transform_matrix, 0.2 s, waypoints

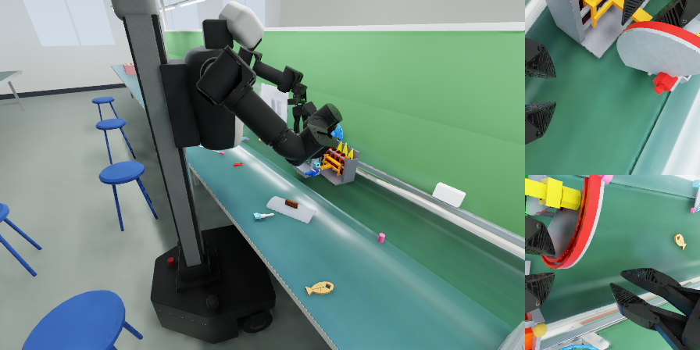R 465 108 147, 11 71 -69, 94 16 31, 18. L 477 237 139, -1 -26 -97, -71 68 -18, 25. Camera -78 -940 647, 23 83 -51, 96 -27 0
right matrix: -0.329 0.938 0.107 0.465 0.683 0.158 0.713 0.108 0.652 0.308 -0.693 0.147; gripper: 0.018
left matrix: -0.707 -0.707 -0.010 0.477 -0.681 0.685 -0.260 0.237 0.191 -0.178 -0.965 0.139; gripper: 0.025

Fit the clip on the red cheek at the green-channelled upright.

right matrix: -0.329 0.939 0.106 0.463 0.683 0.159 0.713 0.102 0.652 0.306 -0.693 0.157; gripper: 0.019
left matrix: -0.707 -0.707 -0.010 0.476 -0.680 0.685 -0.260 0.237 0.191 -0.177 -0.966 0.139; gripper: 0.024
